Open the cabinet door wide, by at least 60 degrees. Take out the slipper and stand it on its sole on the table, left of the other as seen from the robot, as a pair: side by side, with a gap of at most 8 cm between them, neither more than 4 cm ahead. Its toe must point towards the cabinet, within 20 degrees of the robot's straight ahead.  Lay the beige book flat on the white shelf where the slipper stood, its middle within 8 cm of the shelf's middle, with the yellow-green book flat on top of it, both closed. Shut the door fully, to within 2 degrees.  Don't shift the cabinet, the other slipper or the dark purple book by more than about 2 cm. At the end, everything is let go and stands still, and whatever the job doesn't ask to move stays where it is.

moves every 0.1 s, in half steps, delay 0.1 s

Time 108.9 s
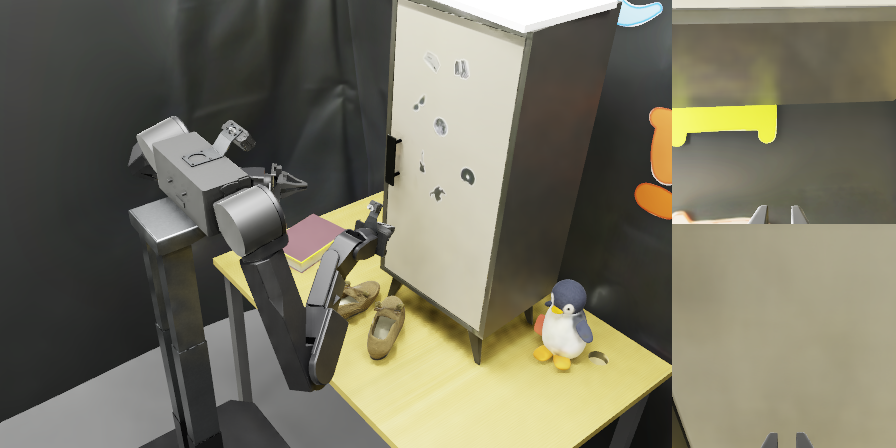C534 R537757621565520573575501433007e490779518 L480751665600508502492600500009e363740699

R492504494
R494504495
R494506495
R494504495
R494506495
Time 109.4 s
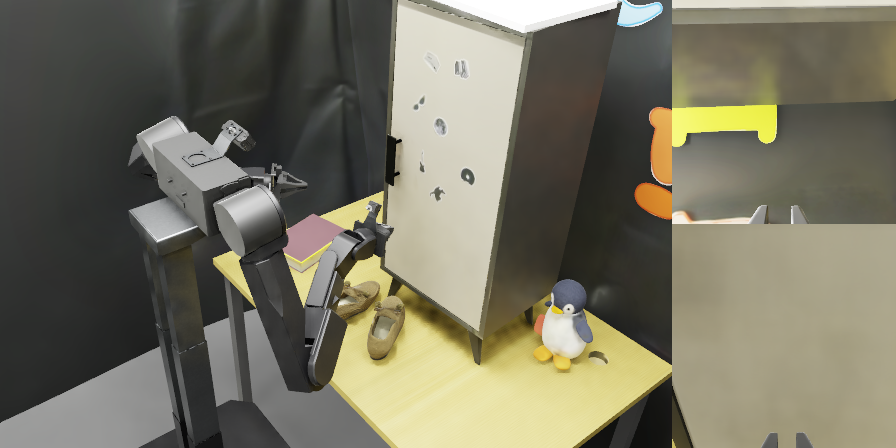C534 R537757621565520573575501433007e490779517 L480751665600508502492600500009e363740699

R497504498
hold
hold
hold
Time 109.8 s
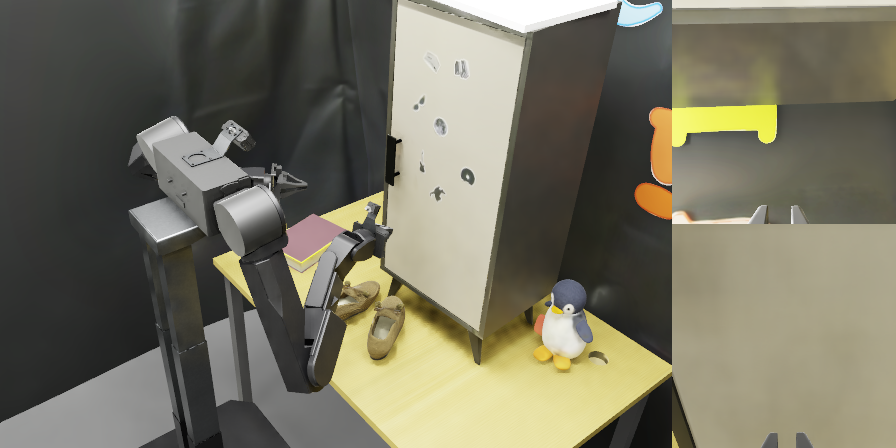C534 R536758620565520573575500434007e489779517 L480751665600508502492600500009e363740699

hold
hold
hold
hold
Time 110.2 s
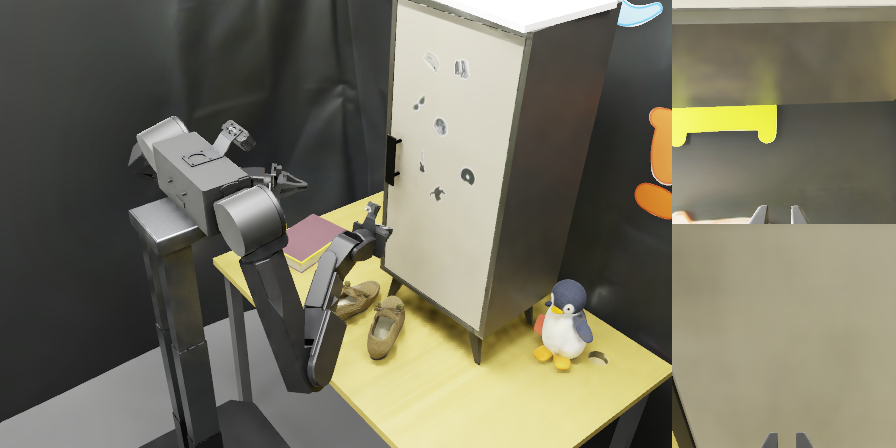C534 R536758620565520573575500434007e489779517 L480751665600508502492600500009e363740699

hold
hold
hold
hold
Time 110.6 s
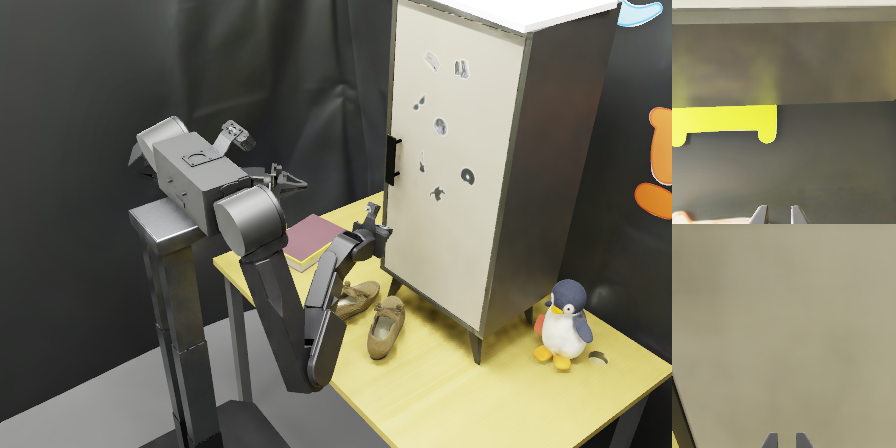C534 R536758620565520573575500434007e489779517 L480751665600508502492600500009e363740699

hold
hold
hold
hold
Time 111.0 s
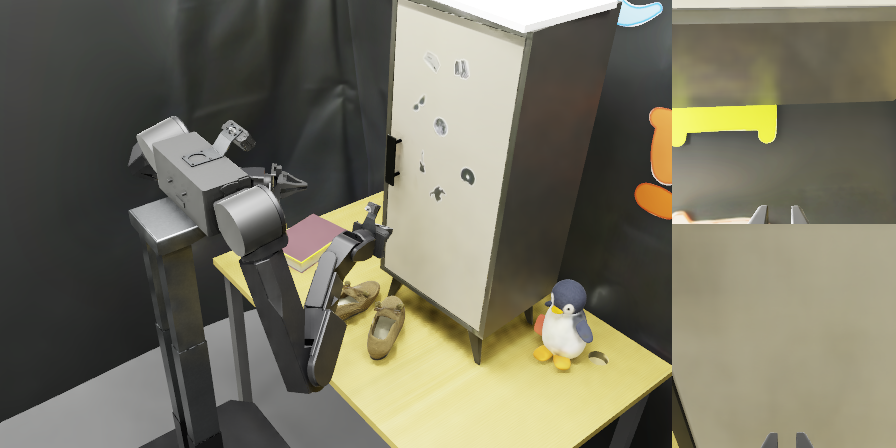C534 R536758620565520573575500434007e489779517 L480751665600508502492600500009e363740699

done
